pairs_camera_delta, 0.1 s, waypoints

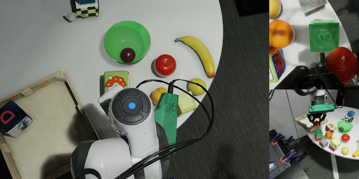R -5 119 900, 0 26 97, -11 96 -26, 44. Camera 1070, 0 -27 -96

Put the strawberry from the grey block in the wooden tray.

position x=-33 y=+7 z=+3 rotation rx=-0.2 ry=+0.2 rz=+0.2 grip=-40
